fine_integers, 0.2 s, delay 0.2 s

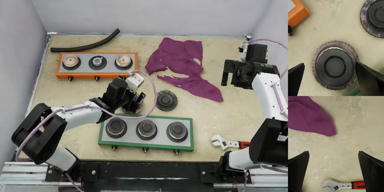R 337 -355 163, 54 -8 -84, -15 -99 0, 87. L 317 80 83, 69 -45 -57, -60 -79 -11, 87. Camera -175 32 962, 49 -1 -87, 1 -100 1
33662,-35480,16330,29652,-2289,8739,8662,31736,7963,8294,24571,-9046,13344,8701

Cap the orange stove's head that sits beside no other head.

33674,-35481,16310,29653,-2291,8736,8786,31188,7724,7844,24713,-8516,11730,8806
